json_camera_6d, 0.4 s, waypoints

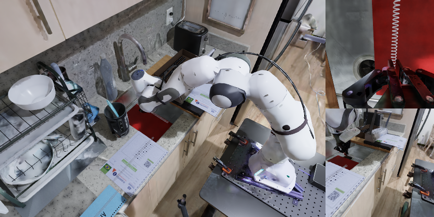R -82 12 1261, 12 51 85, -60 72 -35, 10. Camera 1074, 0 -64 -77
{"arm": {"position": [-0.082, 0.012, 1.261], "rotation": [0.790, 0.474, -0.389, -0.602, 0.719, -0.347], "gripper": 0.010}}

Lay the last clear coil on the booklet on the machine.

{"arm": {"position": [-0.072, 0.009, 1.248], "rotation": [0.789, 0.471, -0.395, -0.601, 0.725, -0.337], "gripper": 0.000}}
